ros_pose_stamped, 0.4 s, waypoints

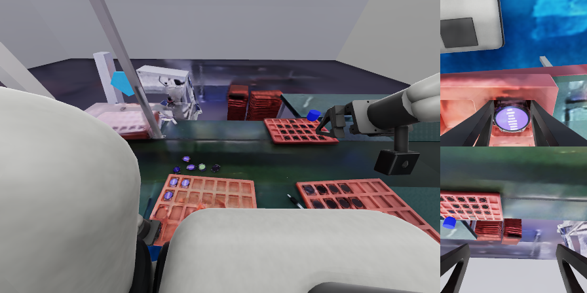R 321 -243 403, 57 0 -82, -4 100 -2, 89. L 151 314 31, 0 -1 -100, 9 100 -1, 38. Base. Camera 65 60 598, 70 0 -71, 0 -100 1
right_pose: {position: {x: 0.3213, y: -0.2431, z: 0.4029}, orientation: {x: -0.021, y: 0.954, z: -0.004, w: 0.298}}
right_gripper: {position: 0.0891}
left_pose: {position: {x: 0.1508, y: 0.3137, z: 0.0307}, orientation: {x: -0.044, y: -0.999, z: 0.003, w: 0.001}}
left_gripper: {position: 0.0381}
base: {forward: 0.0000, left: 0.0000, turn_left: 0.000}

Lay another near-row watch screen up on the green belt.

right_pose: {position: {x: 0.3213, y: -0.2431, z: 0.4029}, orientation: {x: -0.021, y: 0.954, z: -0.004, w: 0.299}}
right_gripper: {position: 0.0897}
left_pose: {position: {x: 0.1512, y: 0.3135, z: 0.0302}, orientation: {x: -0.044, y: -0.999, z: 0.003, w: 0.000}}
left_gripper: {position: 0.0335}
